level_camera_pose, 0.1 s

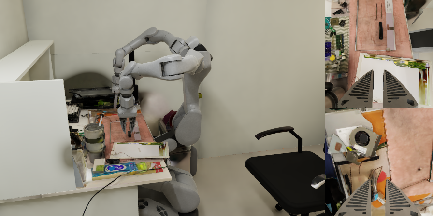R -357 748 2094, -14 99 -1, 7 0 -100, 38. L -194 689 1514, -4 97 26, 99 0 14, 27. Base. Camera 805, 0 34 94, 100 0 0
R411687773486599499507500400038 L451672629496597526599500514027 B500500500

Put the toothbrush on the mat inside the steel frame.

R410688775486599499507500400039 L451672629496597526599500514028
